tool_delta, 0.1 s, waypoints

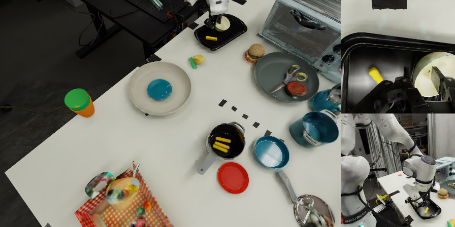R 214 609 769, 22 94 25, 63 -33 70, 36. Camera 654, 0 89 45, 100 0 0

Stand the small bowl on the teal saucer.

R496493505501499499499
